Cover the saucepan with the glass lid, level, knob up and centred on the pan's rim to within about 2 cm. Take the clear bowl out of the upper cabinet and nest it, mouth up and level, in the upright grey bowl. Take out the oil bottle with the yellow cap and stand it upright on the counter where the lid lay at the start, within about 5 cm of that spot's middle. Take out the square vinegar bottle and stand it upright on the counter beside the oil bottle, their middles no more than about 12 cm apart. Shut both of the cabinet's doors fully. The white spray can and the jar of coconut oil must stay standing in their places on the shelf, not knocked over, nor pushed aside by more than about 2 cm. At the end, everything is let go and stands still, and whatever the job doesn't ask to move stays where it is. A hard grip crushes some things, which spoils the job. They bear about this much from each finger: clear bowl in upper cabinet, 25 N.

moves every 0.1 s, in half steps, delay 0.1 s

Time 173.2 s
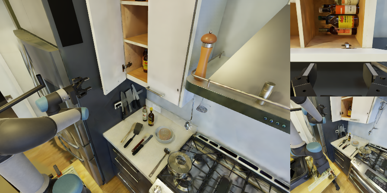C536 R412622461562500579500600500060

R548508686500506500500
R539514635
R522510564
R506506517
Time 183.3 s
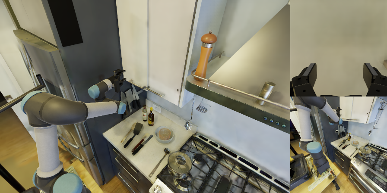C536 R465628498558500581500600500060

hold
hold
hold
hold
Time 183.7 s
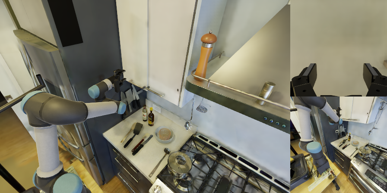C536 R465628498558500581500600500060

hold
hold
hold
hold
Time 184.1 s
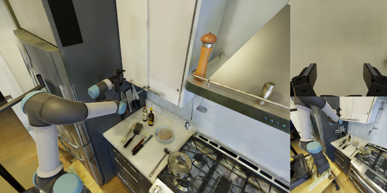C536 R465628498558500581500600500060

hold
hold
hold
hold
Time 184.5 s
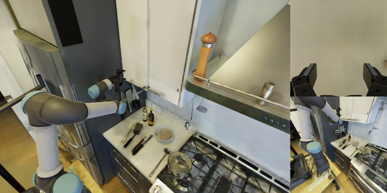C536 R465628498558500581500600500060

done
